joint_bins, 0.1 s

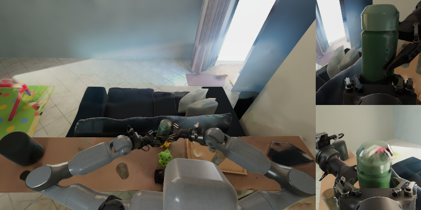R joints 57 28 -82 119 104 -20 -18, 429 53 316, 23 90 -36, 94 -30 -14, 89. L joints 139 16 -113 -132 -94 28 -5, 431 41 260, 54 -72 -43, -80 -60 0, 69. Camera -48 57 1104, 66 3 -75, 8 -100 3

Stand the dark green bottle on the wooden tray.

128 128 128 129 128 128 130 140 128 128 128 128 128 128 128 80
